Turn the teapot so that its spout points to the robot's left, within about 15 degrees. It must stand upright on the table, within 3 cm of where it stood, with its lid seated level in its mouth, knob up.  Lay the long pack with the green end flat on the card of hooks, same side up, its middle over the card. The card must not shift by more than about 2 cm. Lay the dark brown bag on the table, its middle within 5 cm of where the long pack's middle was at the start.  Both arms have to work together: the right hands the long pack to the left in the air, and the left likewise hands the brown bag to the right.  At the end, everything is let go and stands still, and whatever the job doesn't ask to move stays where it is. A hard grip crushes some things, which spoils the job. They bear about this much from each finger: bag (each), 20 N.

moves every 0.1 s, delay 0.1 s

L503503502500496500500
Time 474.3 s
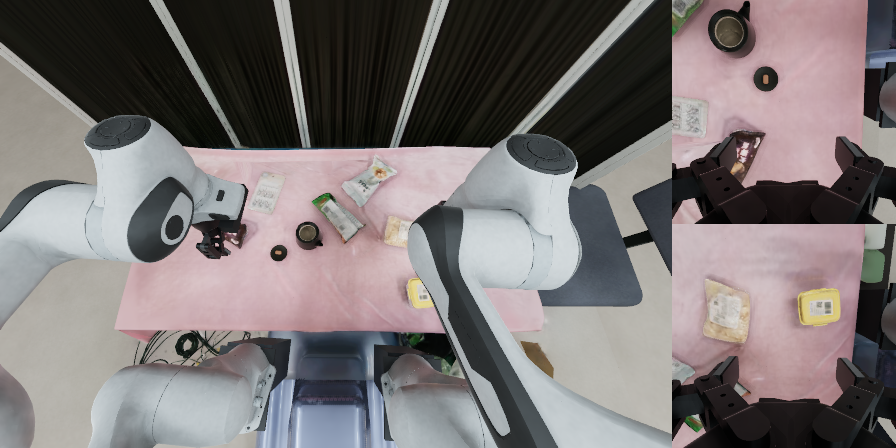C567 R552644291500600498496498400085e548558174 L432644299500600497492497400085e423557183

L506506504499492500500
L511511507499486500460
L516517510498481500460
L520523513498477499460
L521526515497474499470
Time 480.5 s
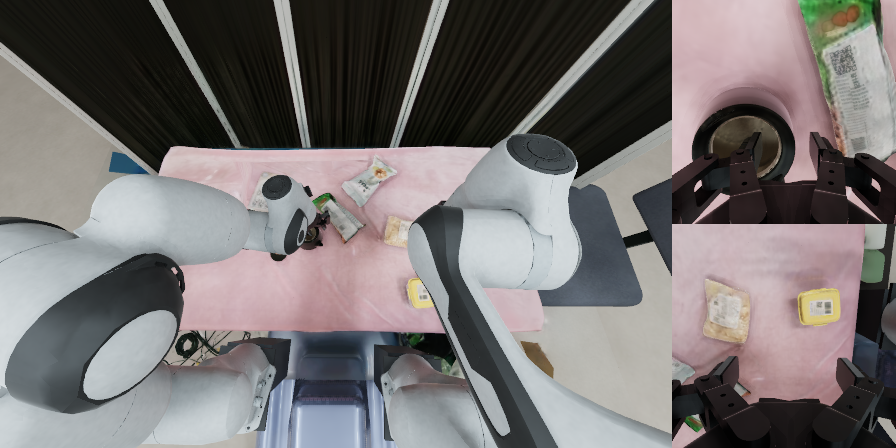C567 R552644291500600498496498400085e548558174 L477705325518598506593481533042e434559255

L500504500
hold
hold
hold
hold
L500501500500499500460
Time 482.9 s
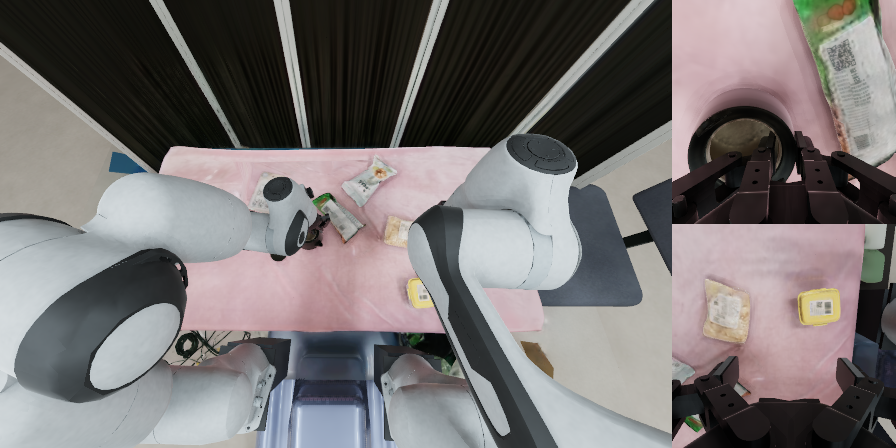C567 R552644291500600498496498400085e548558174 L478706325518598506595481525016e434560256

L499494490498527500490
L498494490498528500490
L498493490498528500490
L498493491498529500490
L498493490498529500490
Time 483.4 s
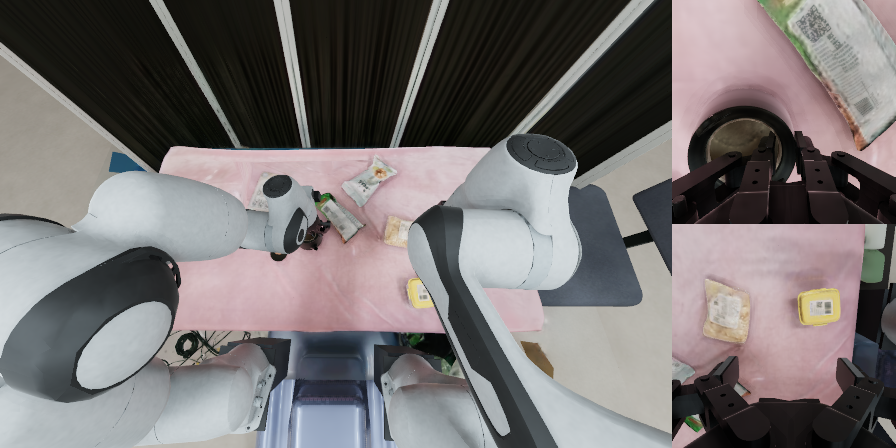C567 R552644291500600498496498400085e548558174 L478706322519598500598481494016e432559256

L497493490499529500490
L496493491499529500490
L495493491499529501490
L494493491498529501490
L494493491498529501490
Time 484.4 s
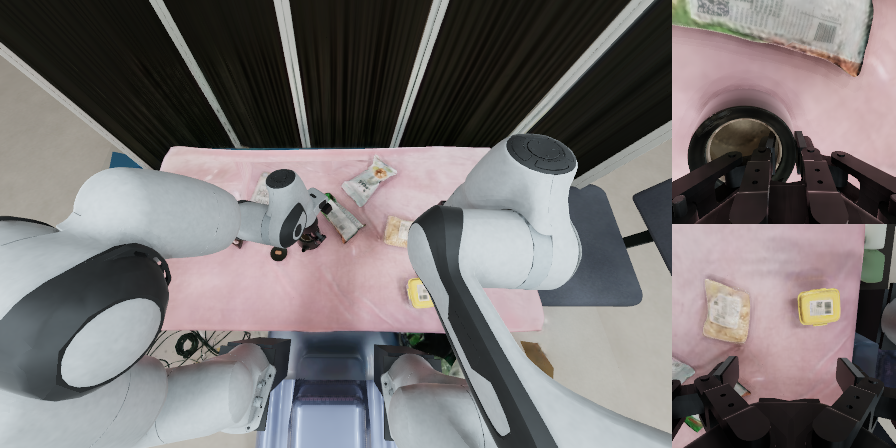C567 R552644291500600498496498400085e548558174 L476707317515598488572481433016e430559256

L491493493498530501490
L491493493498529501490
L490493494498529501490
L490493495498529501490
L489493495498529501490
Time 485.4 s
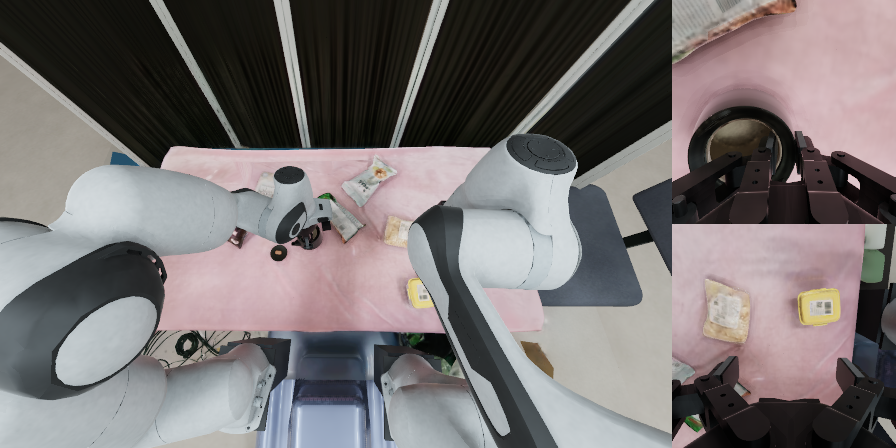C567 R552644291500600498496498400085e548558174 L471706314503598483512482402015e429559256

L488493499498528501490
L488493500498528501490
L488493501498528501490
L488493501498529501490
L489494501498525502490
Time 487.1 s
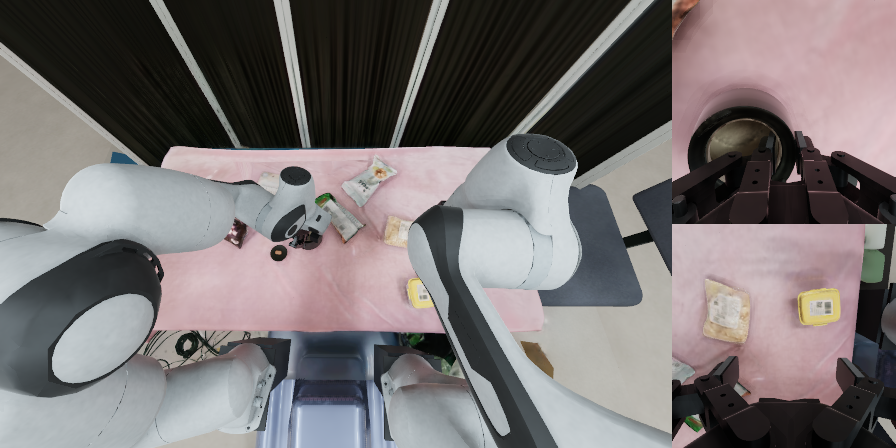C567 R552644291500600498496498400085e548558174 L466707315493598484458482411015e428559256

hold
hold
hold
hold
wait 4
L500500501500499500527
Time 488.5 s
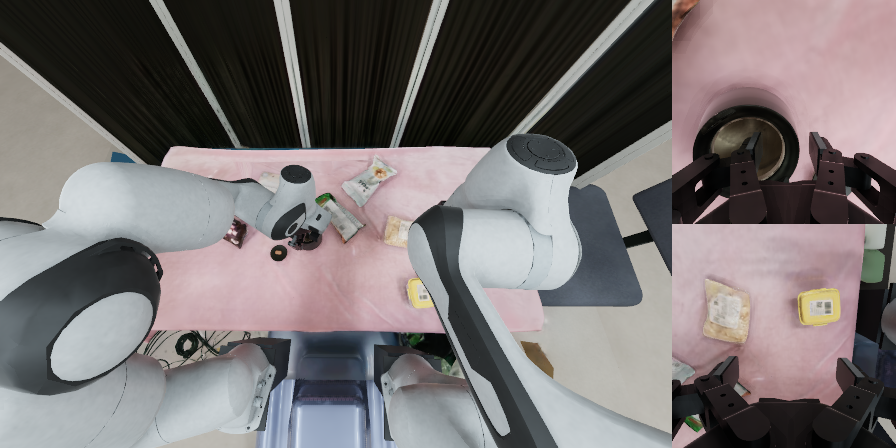C567 R552644291500600498496498400085e548558174 L466706315492598483458482411042e428559256

hold
hold
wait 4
L499495497
L498488494
L497474494
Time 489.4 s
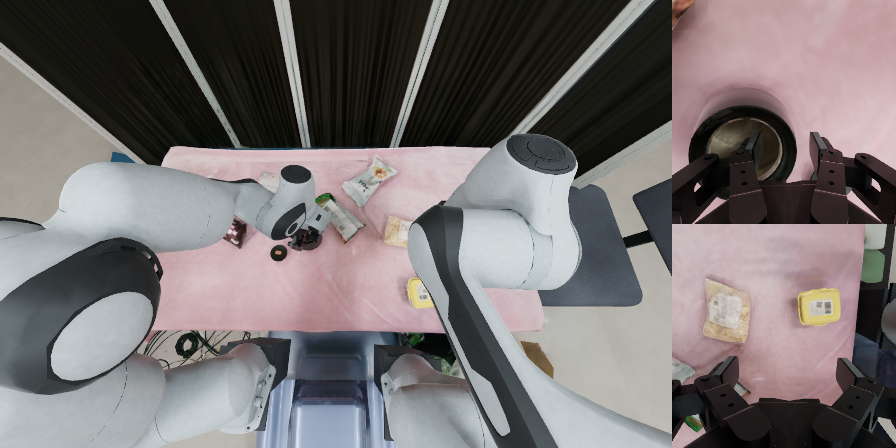C567 R552644291500600498496498400085e548558174 L466706314492598482458481411042e428559255

L497459495
L483454493505495501500
L469454491509490501500
L454469485512486501500
L444483479514483501500
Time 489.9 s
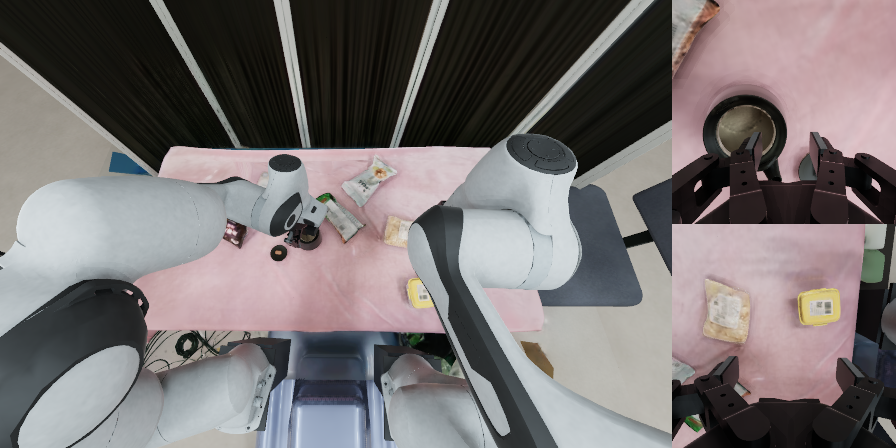C567 R552644291500600498496498400085e548558174 L464696314498598482464483408042e430555245

L453493481512487501500
L456502482512487502483
L461507485512488502483
L465509488512489501486
L471507490510491501495
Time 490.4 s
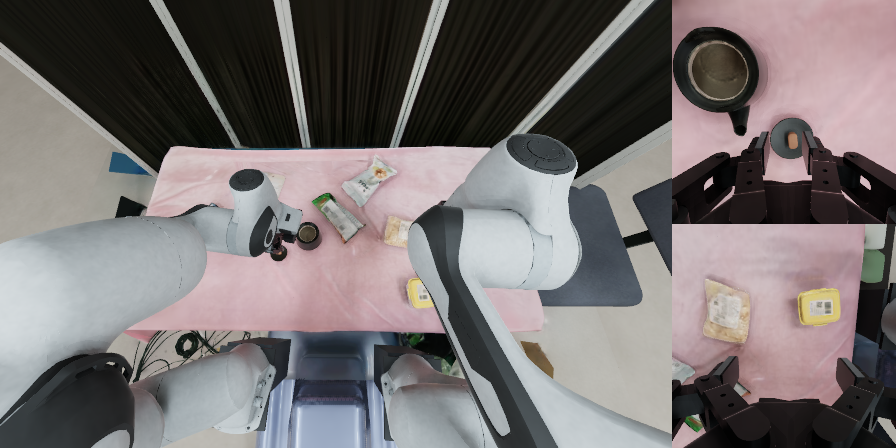C567 R552644291500600498496498400085e548558174 L450695309501600492481492402027e433551232

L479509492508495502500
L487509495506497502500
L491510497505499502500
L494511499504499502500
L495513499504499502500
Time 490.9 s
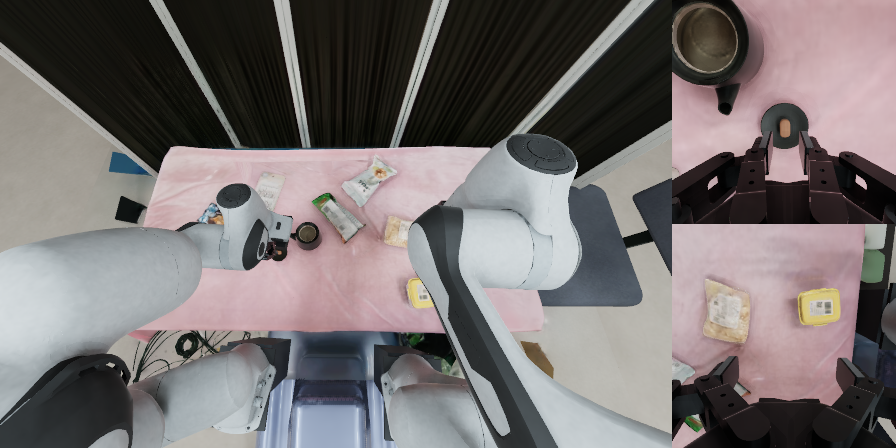C567 R552644291500600498496498400085e548558174 L444698307501600497487497401025e432551231

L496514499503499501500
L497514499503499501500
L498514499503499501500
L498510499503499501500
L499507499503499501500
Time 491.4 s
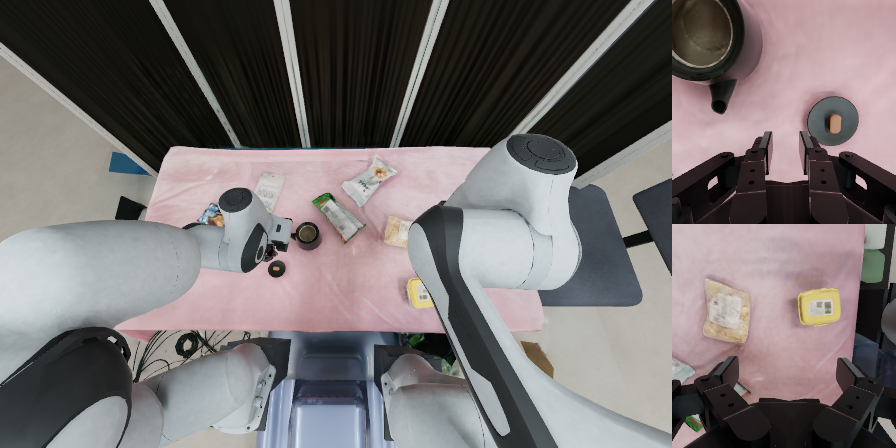C567 R552644291500600498496498400085e548558174 L443702307501600497487497401025e431552235

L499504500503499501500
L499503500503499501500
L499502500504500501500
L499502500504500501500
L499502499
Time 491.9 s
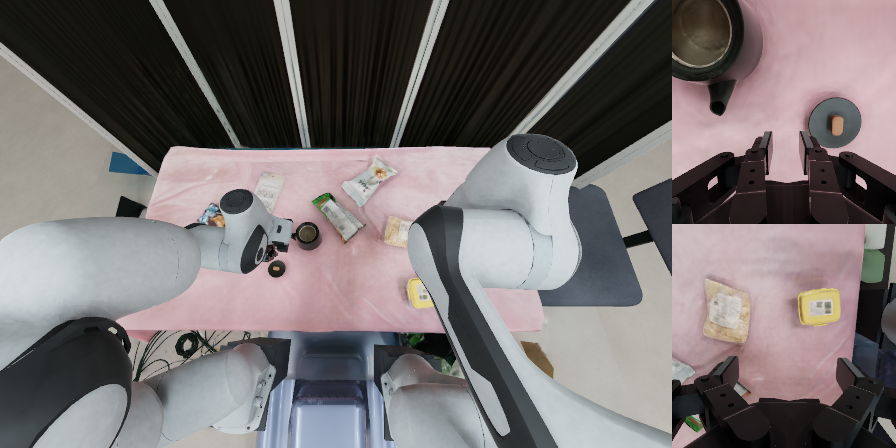C567 R552644291500600498496498400085e548558174 L444703308500600498488498401025e430552237

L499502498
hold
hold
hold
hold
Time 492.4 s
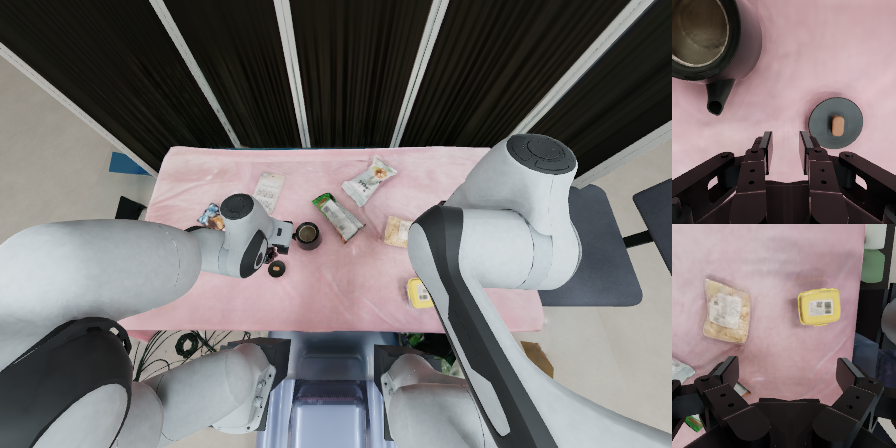C567 R552644291500600498496498400085e548558174 L443703307500600500488500401025e430552237

hold
L500494489500499500500
L500490481500498500500
L500487474500498500500
L498486478
L498489479500500502500
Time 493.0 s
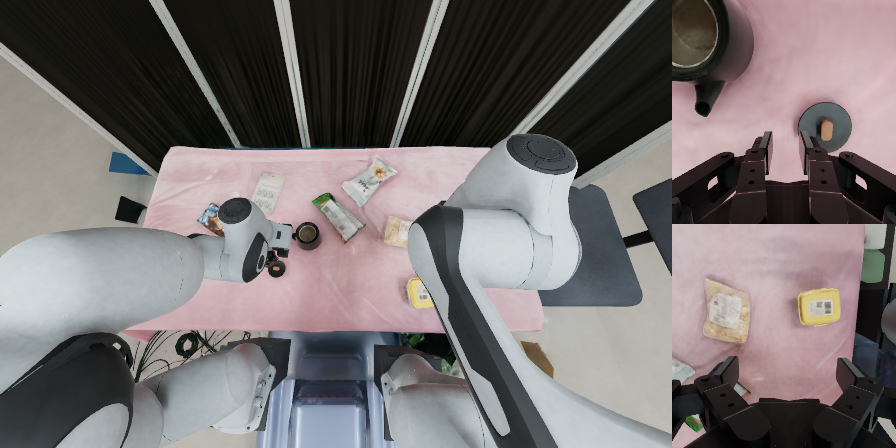C567 R552644291500600498496498400085e548558174 L444703303501600500491500400025e432552234

L498493481
L499496481
L500498483499500500500
L501498485
L501498487
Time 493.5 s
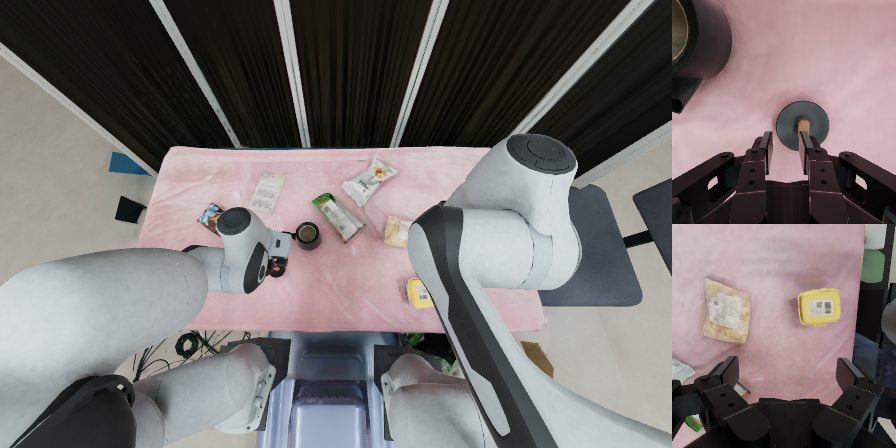C567 R552644291500600498496498400085e548558174 L443703298500600500493500400025e434551228

L501498488501500500500
L500498489
L500497492
L500496494
L501495497
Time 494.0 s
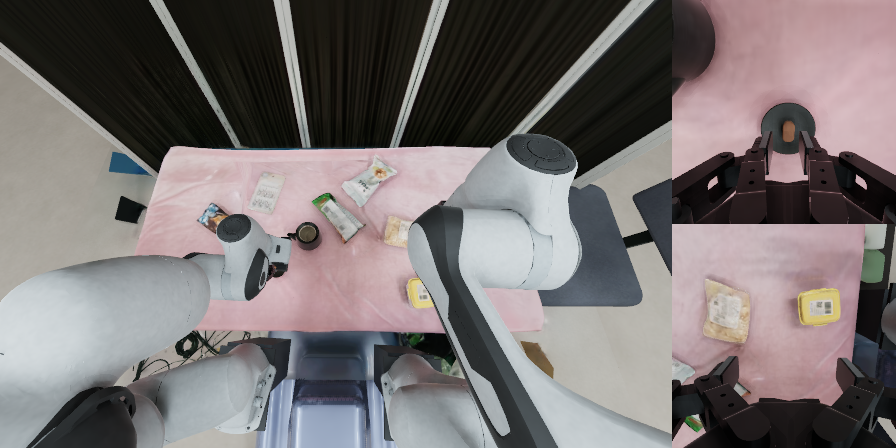C567 R552644291500600498496498400085e548558174 L443704294499600499494499400025e435551227

L501495498
L501495499
L501495499
L500495499
L499496499
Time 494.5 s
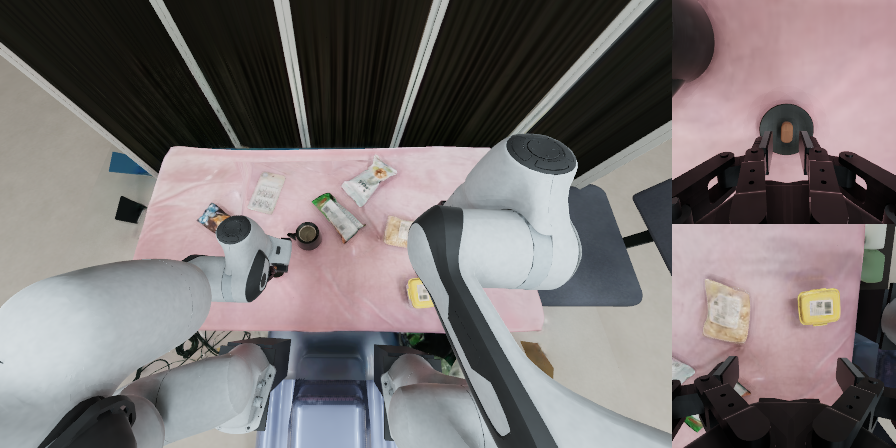C567 R552644291500600498496498400085e548558174 L443704294500600500494500400025e435551226

L499498499
hold
hold
hold
hold
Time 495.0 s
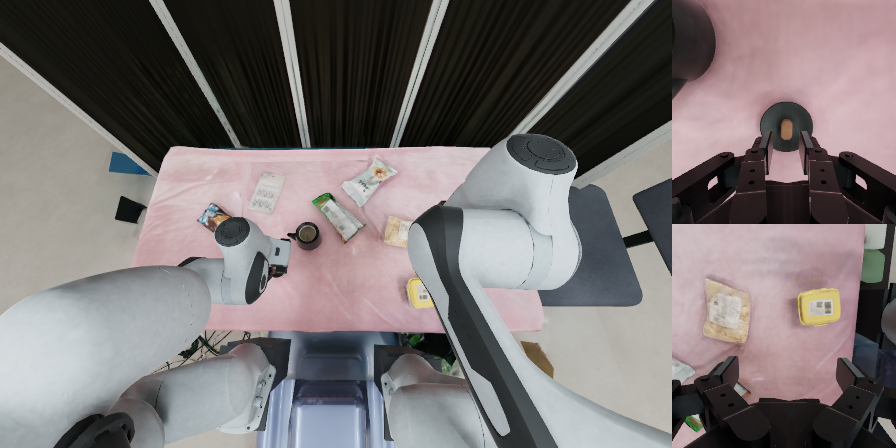C567 R552644291500600498496498400085e548558174 L443703293499600501493501400025e436551224

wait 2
L501507500499501499500
L501512500498502499500
L501515501498503499500
L501517502499503499500
L501517504
L502516505
L503513505
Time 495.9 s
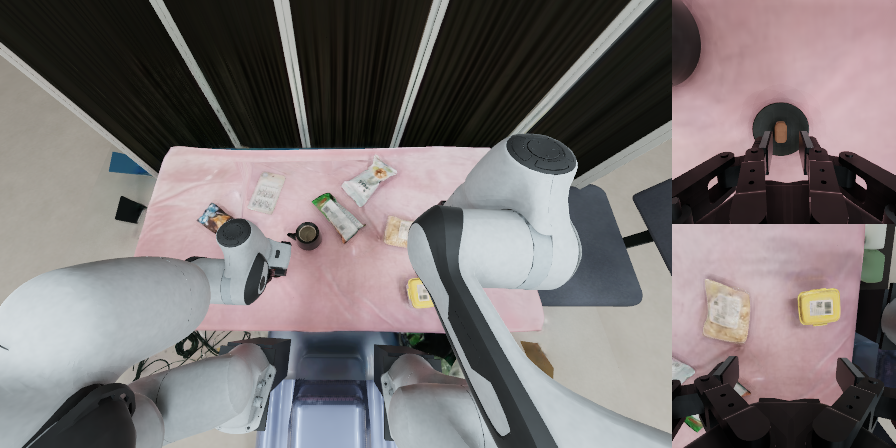C567 R552644291500600498496498400085e548558174 L442706292499600499489499401025e434551228

L504513505
L505513505
L505512505
L505509505
L506508505
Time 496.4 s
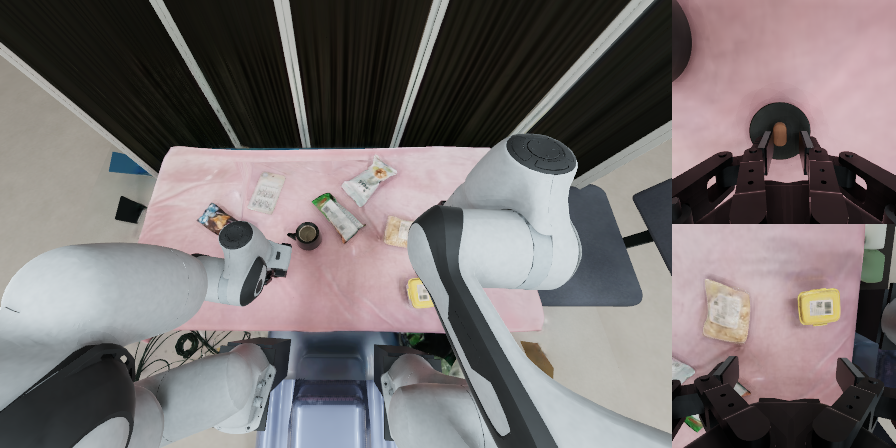C567 R552644291500600498496498400085e548558174 L442709292499600499488499401025e432551234

L506507504
L506506504
L506506503
L505505503
L505504503
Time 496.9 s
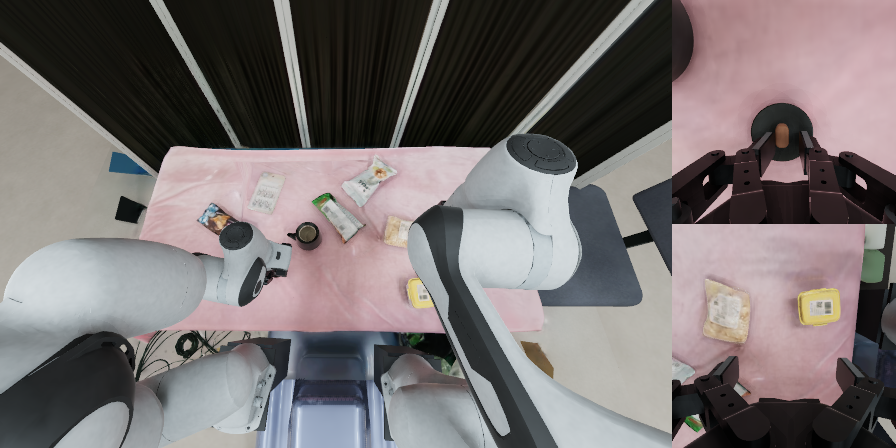C567 R552644291500600498496498400085e548558174 L442710293499600500489500401025e431552235

L505503502
L503501502
L501499501
L501500500
hold
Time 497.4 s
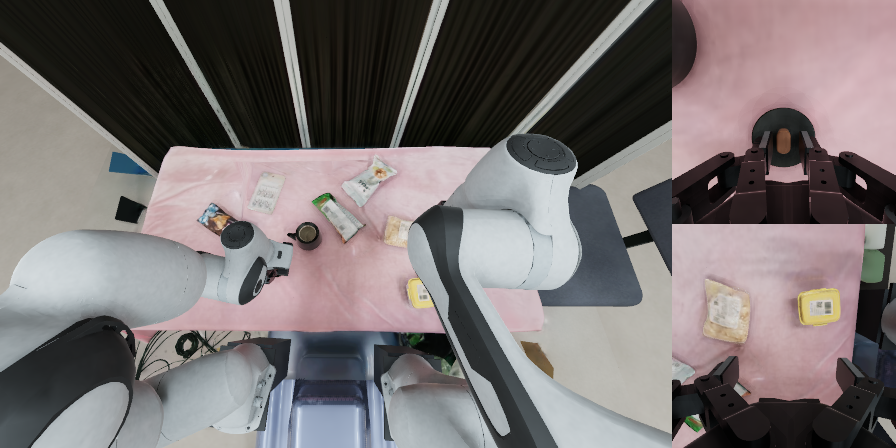C567 R552644291500600498496498400085e548558174 L443711293500600500490500401025e430552238

hold
L500500500500501500475
L500500500500501500475
L500498499500501500479
L499496497500501500487
L499497497500501500488
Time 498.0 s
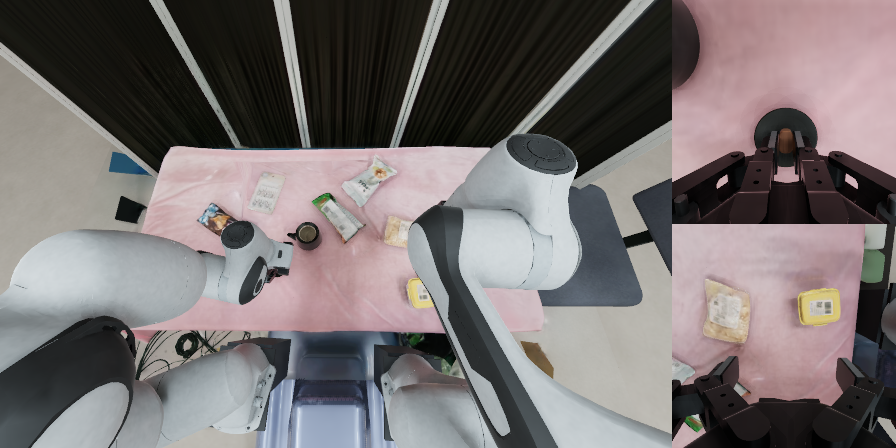C567 R552644291500600498496498400085e548558174 L443711294500600500490500400013e430552238

L499497497500501500488
L499497497
L498497497
L498497497
L498497497
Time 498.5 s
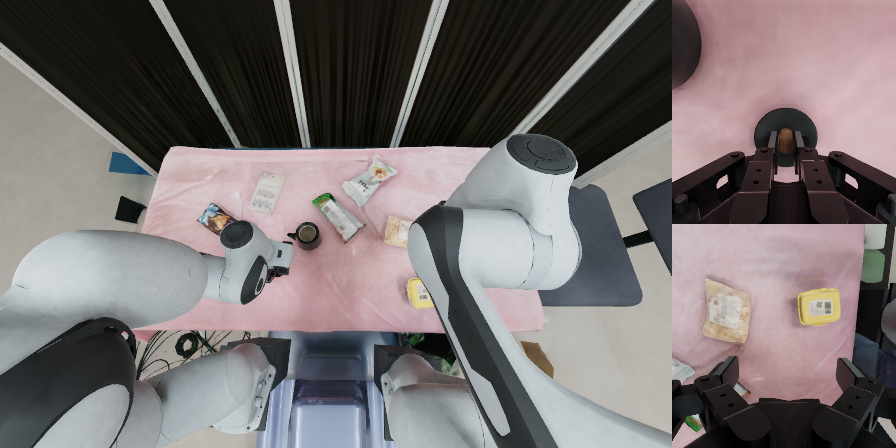C567 R552644291500600498496498400085e548558174 L444711294501600500491500400013e431552238

L499491498
L500485499
L501480500
L500474501500502503490
L502454507500502503490
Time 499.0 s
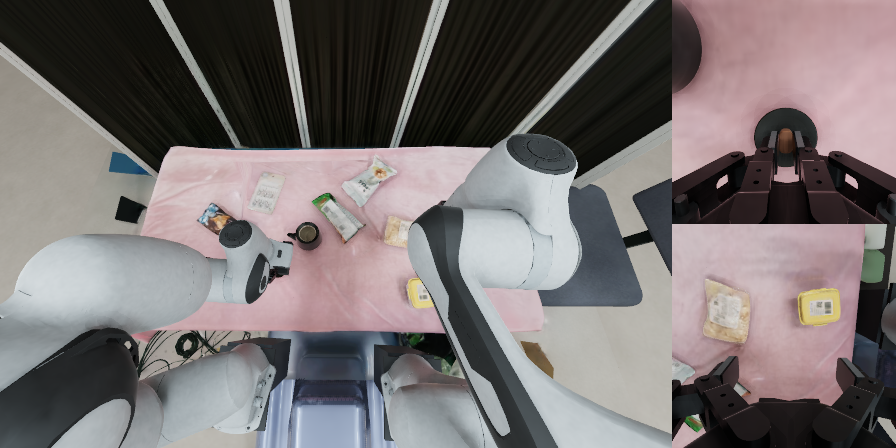C567 R552644291500600498496498400085e548558174 L445710293503600499491499400013e432552235

L503436511501502503490
L514430524502502502490
L524430535503502502490
L530448537503501501490
L532468536
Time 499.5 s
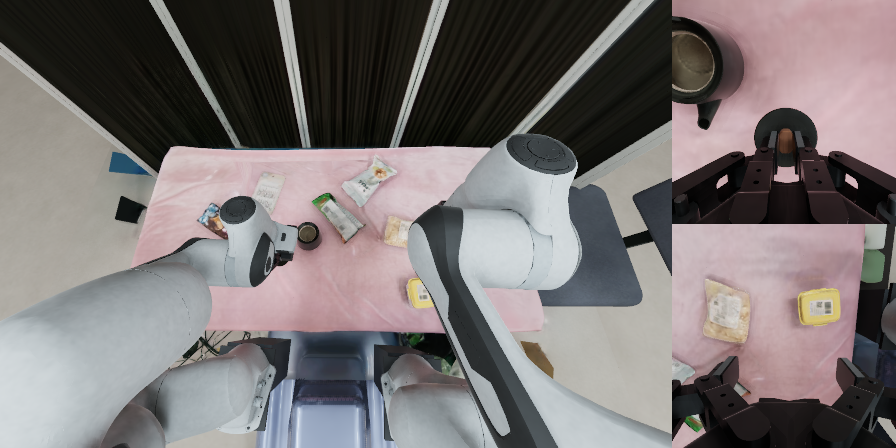C567 R552644291500600498496498400085e548558174 L450693301501600499489499401013e437551219

L532485534
L523494524
L522500525497499501490
L520501525497499501490
L520501526
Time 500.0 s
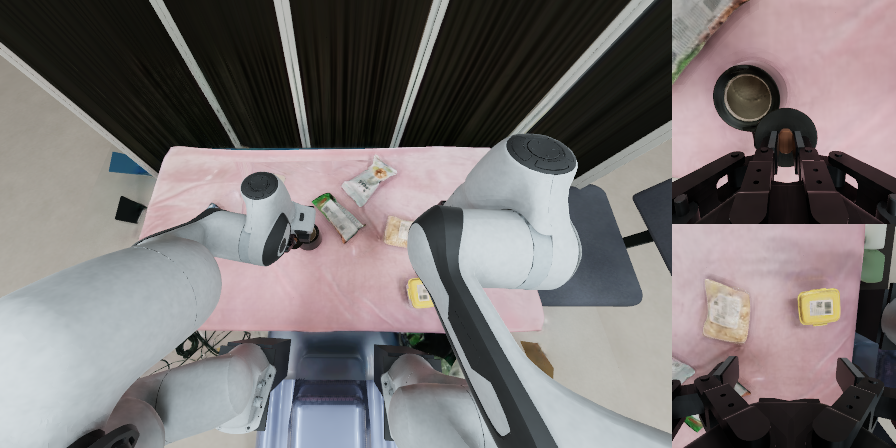C567 R552644291500600498496498400085e548558174 L461688312501600502488502401013e437551224

L518500524
L515499520
L509498514
L505500510
L502502507
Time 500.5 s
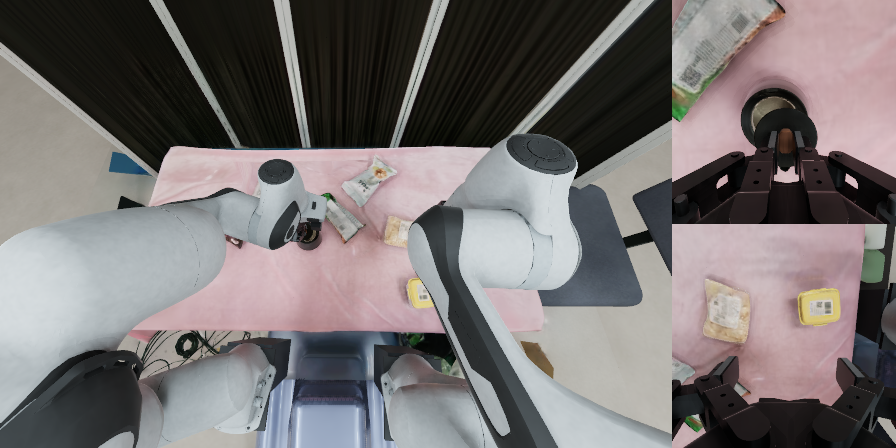C567 R552644291500600498496498400085e548558174 L468689319502600500489501401013e434552235

L501503506
L501503506
L501503507
L501503508
L501502508
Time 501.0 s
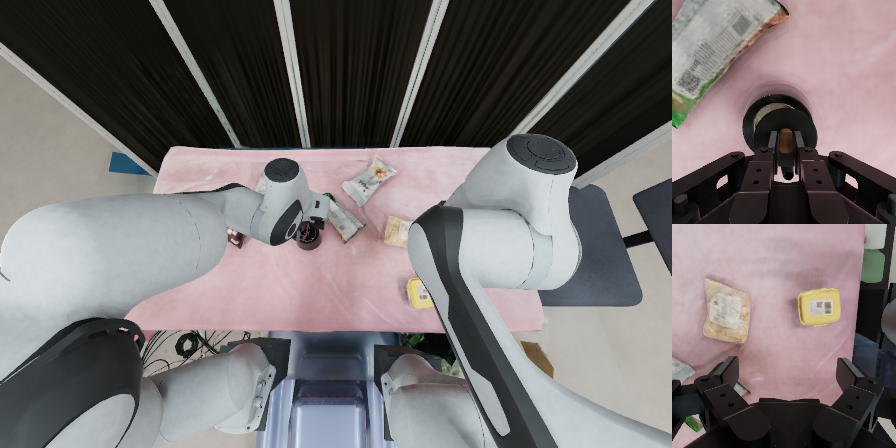C567 R552644291500600498496498400085e548558174 L469692320501600499489499401013e432553241

L500500507
L498498506
L497496505
L496495505
L496495504
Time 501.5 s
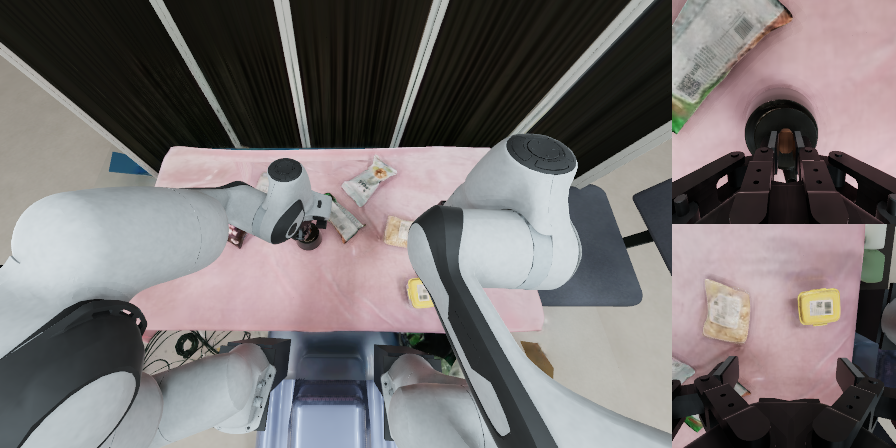C567 R552644291500600498496498400085e548558174 L471694321501600498489499401013e431554244

L496496502
L497497501
L498497499
L498497499
L499497498
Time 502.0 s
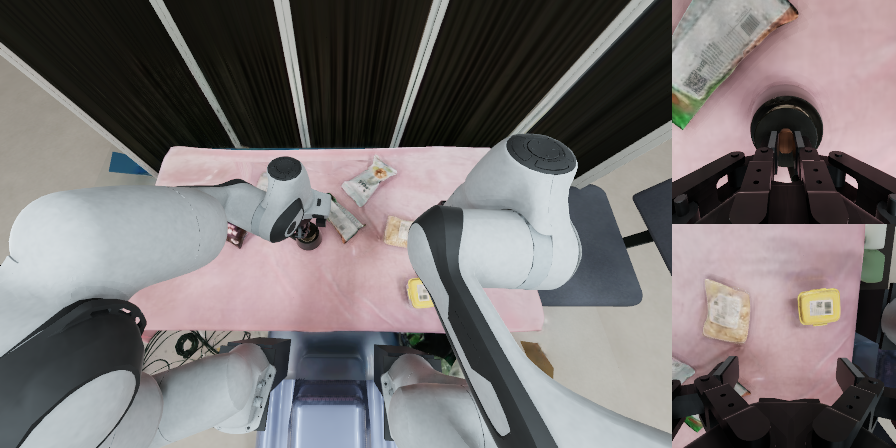C567 R552644291500600498496498400085e548558174 L470693323501600499489500401013e431554244

L499498498
L499498498
L499499497
L499500497
L499501496
L499501496
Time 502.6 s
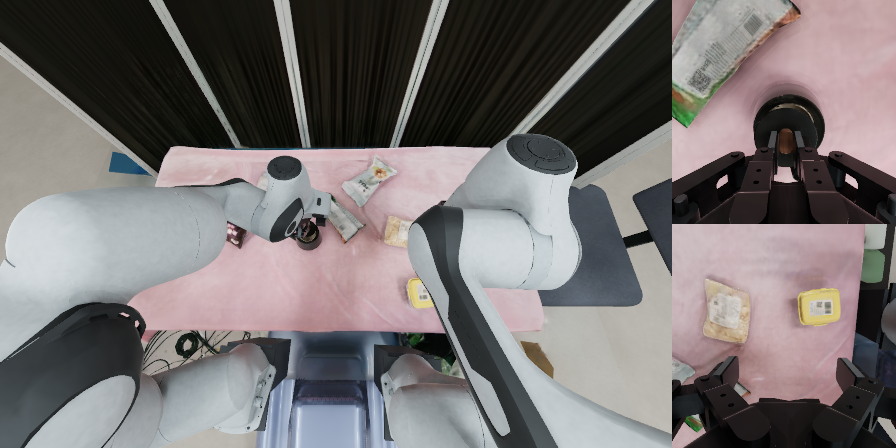C567 R552644291500600498496498400085e548558174 L470692323500600500489500401013e431554243

L499501497
L499500498
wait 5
L500504500
L500507500
L500510500
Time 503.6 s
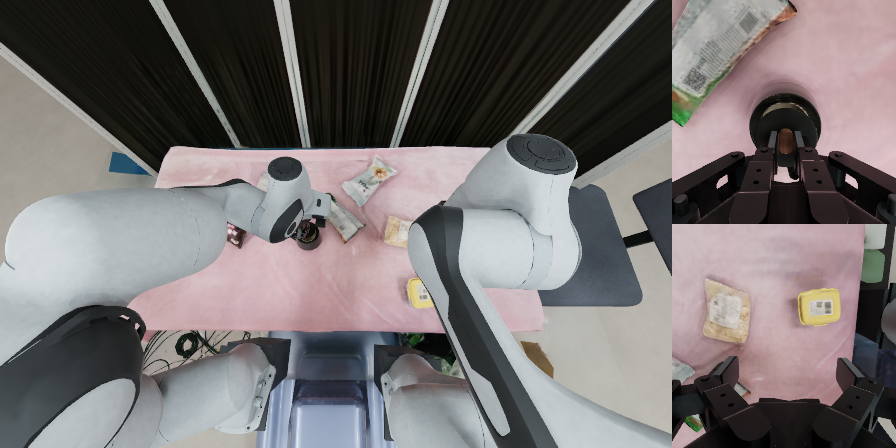C567 R552644291500600498496498400085e548558174 L469693322499600500489500401013e431554242

L500512501
L502512502
L503513503
L505515504
L505513505
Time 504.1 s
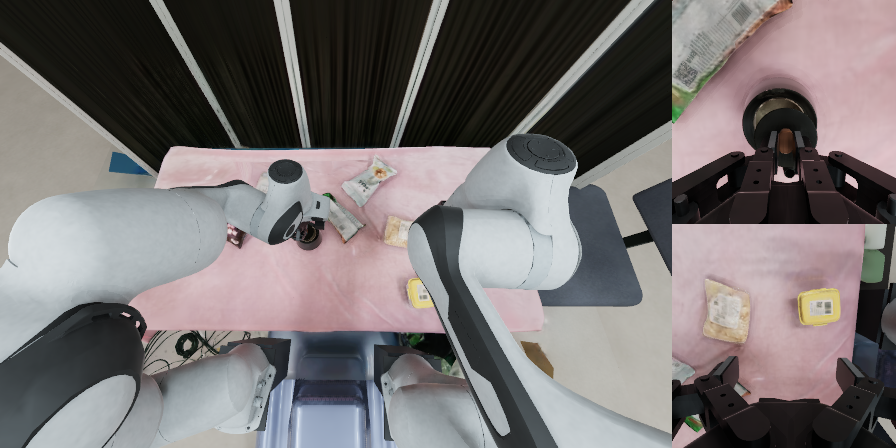C567 R552644291500600498496498400085e548558174 L468694321498600499490499401013e431554243

L506512505501501497490
L506510506501501497490
L506508506501501497490
L506508506501501497490
L506507506502501497490
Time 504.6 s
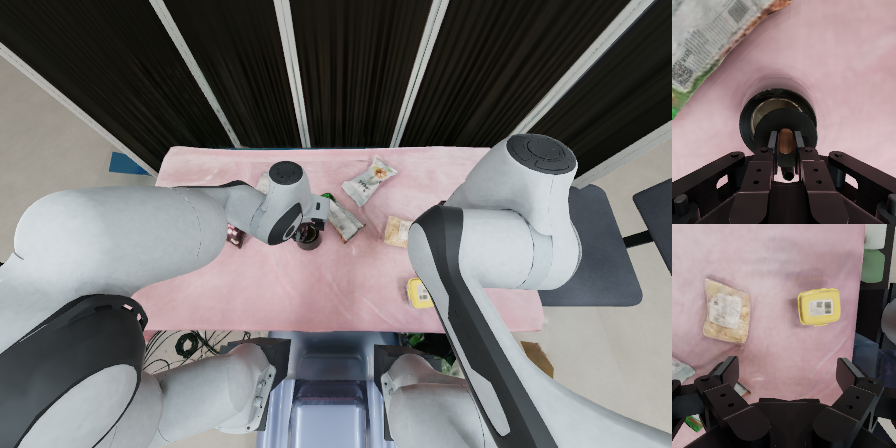C567 R552644291500600498496498400085e548558174 L468696321498600499490498401013e431554245

L505507505
L503505504
L502503502
L501500502
L500498502
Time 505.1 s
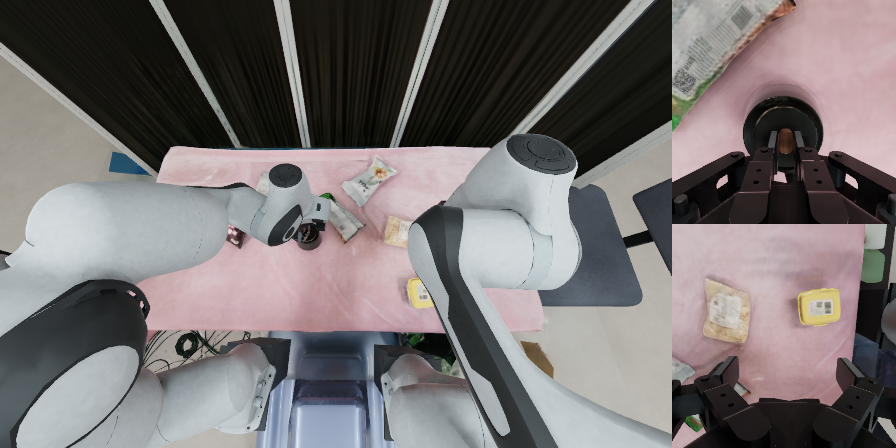C567 R552644291500600498496498400085e548558174 L469698322500600500489500401013e430555247

L500498502
L499498502
L499498502
L499498501
hold
hold
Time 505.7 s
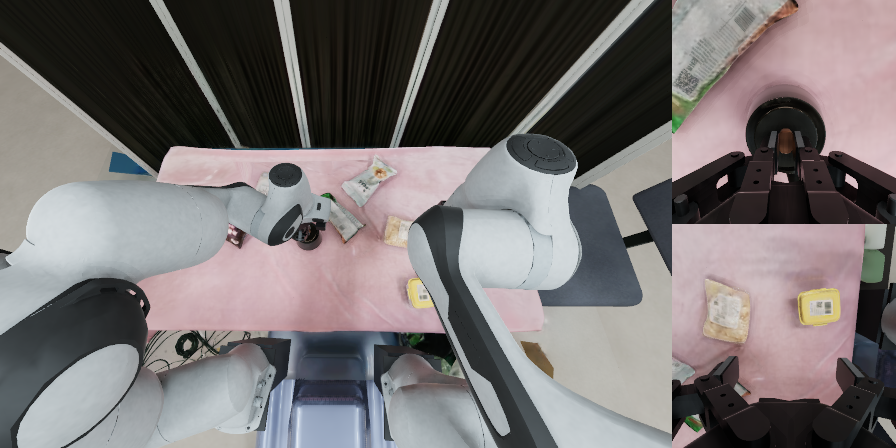C567 R552644291500600498496498400085e548558174 L470698322501600500489500401013e430555247

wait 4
L499501500
L499504500
L499506500
L500508500
L500509499
L501510499
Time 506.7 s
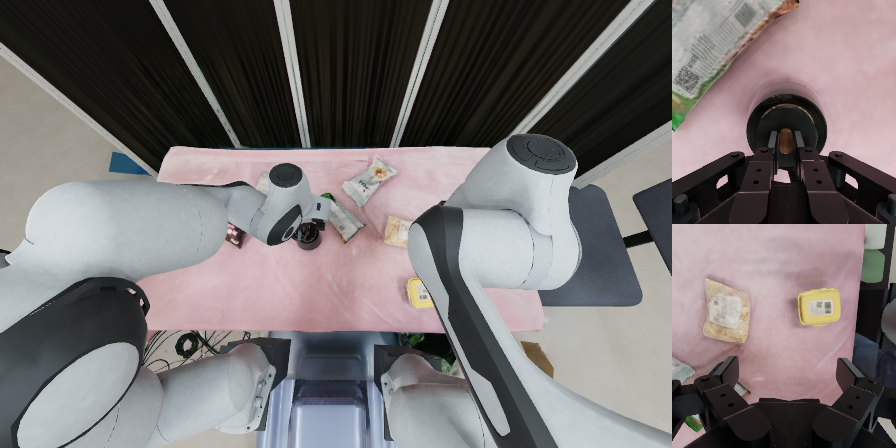C567 R552644291500600498496498400085e548558174 L469698322499600501489501401013e430555248

L501510499
L502509499
L502508500
L503507500
L503506500
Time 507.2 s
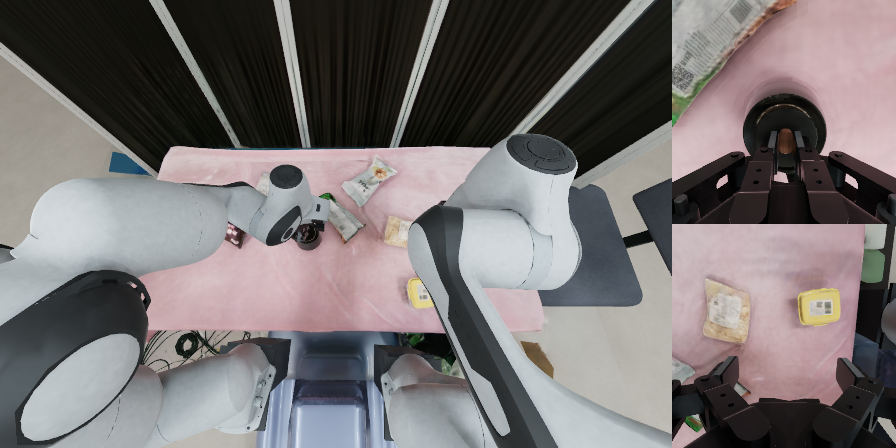C567 R552644291500600498496498400085e548558174 L468699322499600500489500401013e429556249

L503506500
L503506500
L503505500
L503504500
L502502500
hold
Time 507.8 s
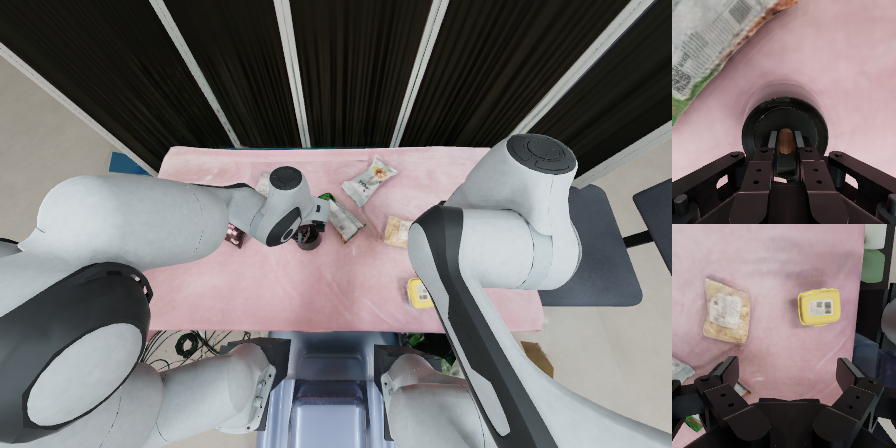C567 R552644291500600498496498400085e548558174 L469701322500600500489500401013e429556250

hold
hold
L500499500500500500523
L500499500500500500523
L500499500500500500522
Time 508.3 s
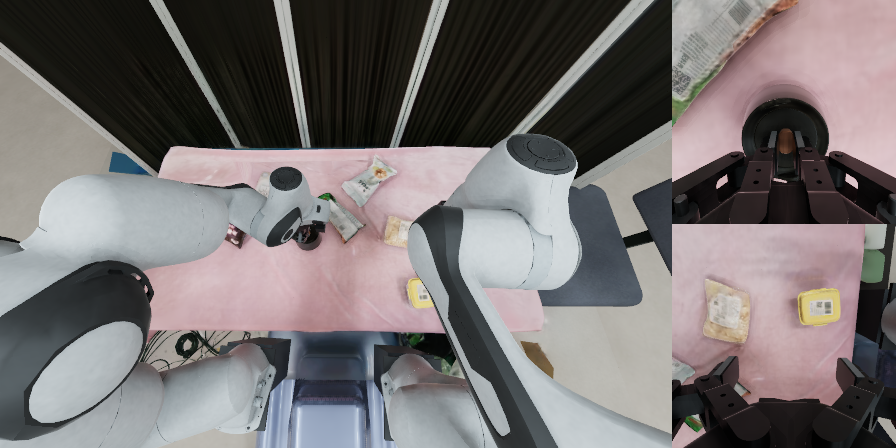C567 R552644291500600498496498400085e548558174 L469701322500600500489500401017e429557251

L500499500500500500514
L500499500500500500505
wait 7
R496503503500496501500 L498493497
R493506506500493501500 L497487493
R486512513500486503500 L494473494500499499540
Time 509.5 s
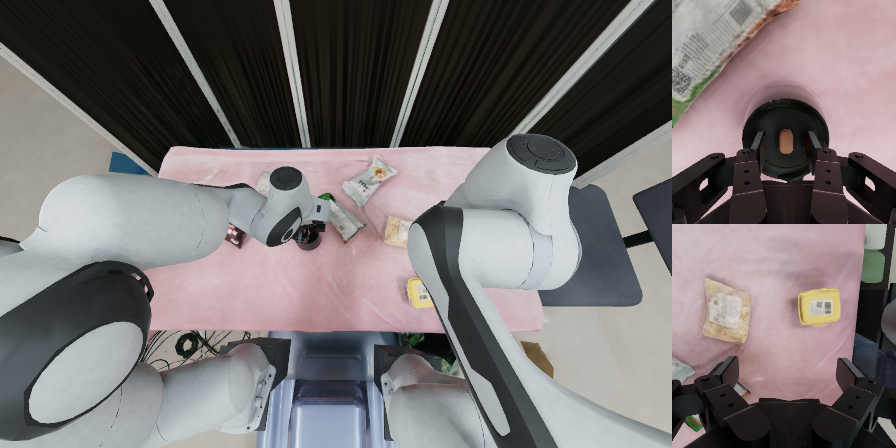C567 R552644291500600497498497400085e548558175 L469701322501600500490500401035e429556250

R480517519500480504500 L489461494499499499540
R477520523500478505500 L473459494499496497540
R476520524499478506500 L460461494500493494538
R479518523499481506500 L455469493500493493530
R479516524499481506500 L450474492500492492521
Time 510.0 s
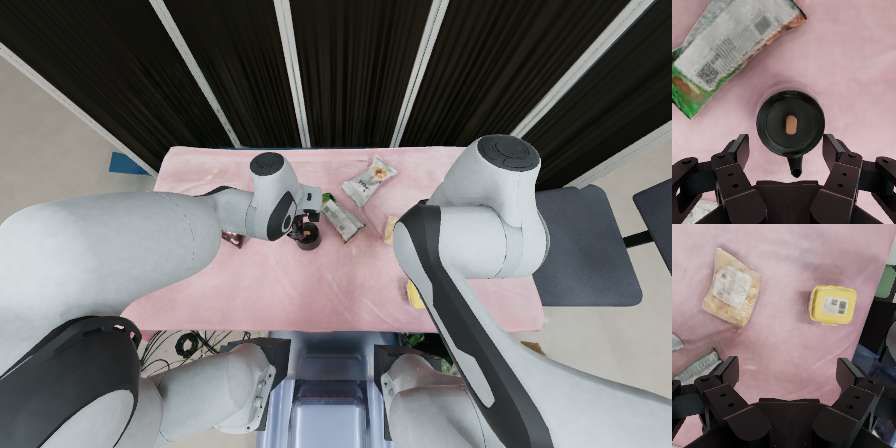C567 R546650295498600497521497402085e551555181 L466689324509600500497500400068e432553239

R479515525499481506500 L450477491500491490512
R480513524499482506500 L456480492500491490500
R480514525499482506500 L457479492500491489500
R479515526499481506500 L458478492500491488500
R480514524499482506500 L461479493501491489500
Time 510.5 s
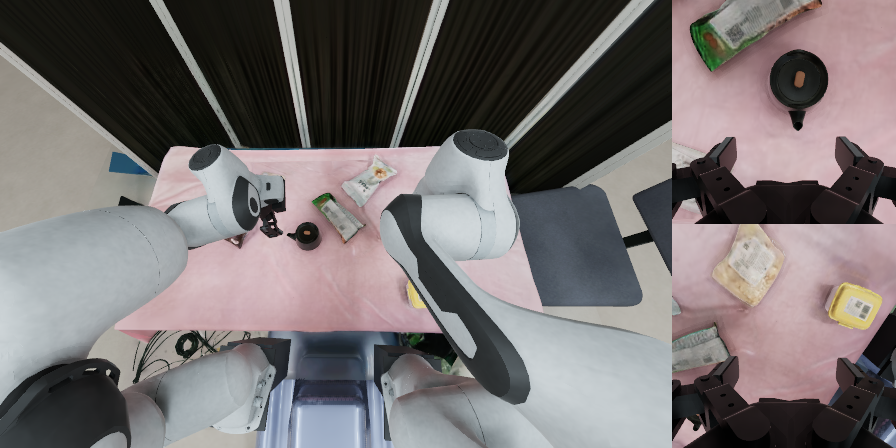C567 R540655301495600494543497410085e553552191 L450681325523597503511500401085e432551229

R479515525498481506500 L460478493502491488500
R479516526498481506500 L461478493502491487500
R480515525498482505500 L465479493502492488500
R478517527497480505500 L467480493503492488500
R475520529497477505500 L469480495503492488500
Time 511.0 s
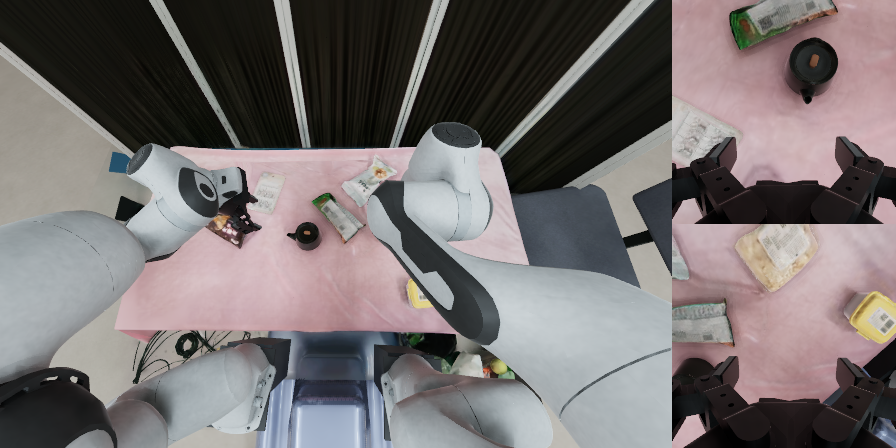C567 R533660306492599490564497423085e552550203 L434673326536593509525500403085e431550224

R472522532497475506500 L480485495503495491500
R471524534496474506500 L490490495502498495500
R471525535496473505500 L500493495501500497500
R471525535495473505500 L504495495501502497500
R471525535495473504500 L505496495501502497500
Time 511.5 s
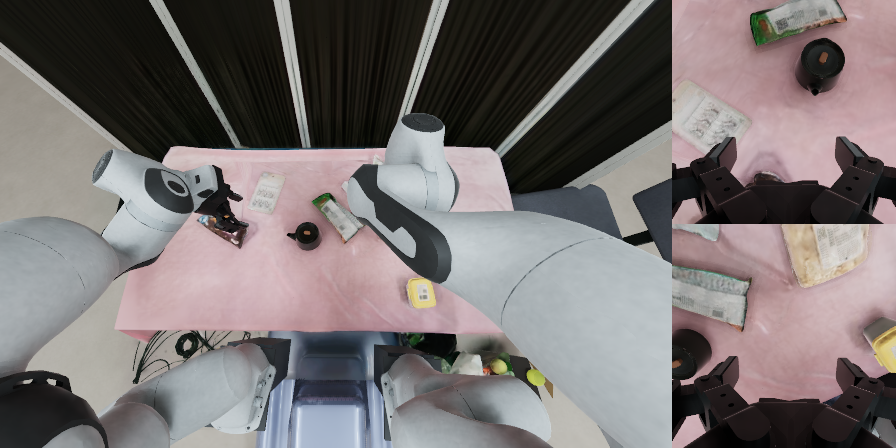C567 R524667314492598483585498447085e549550220 L427670326541590514532500405085e430550221

R471525534494473504500 L504496495
R470524532494473503500 L502497496
R470523531493473503500 L500498496
R469523530492472502500 L499499496
R470523530492472502500 L498501497
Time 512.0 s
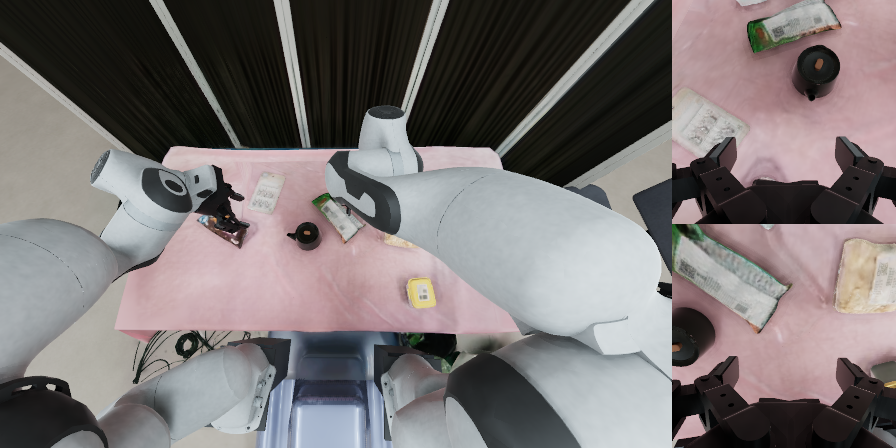C567 R515675324496597476598499479085e543555237 L428669326544589514530500405085e430550221

R472523531493472500500 L499502497
R474524532493471499500 L499502498
R475524532493471499500
R474524532493471498500
R474524532494471498500
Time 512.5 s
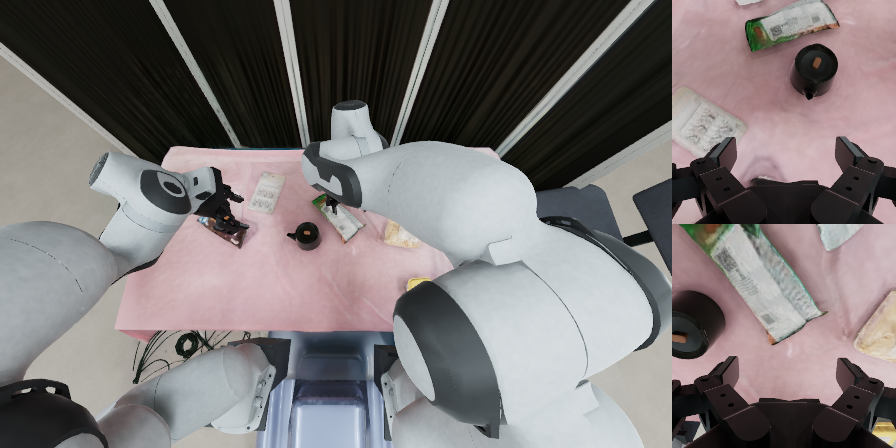C567 R505683332504595469599500514085e536563253 L428669325544589514530500405085e431550220

R474524532494471498500
R474524532494471497500
R474524532494472497500
R475527532494473497500
R477528529495476497500
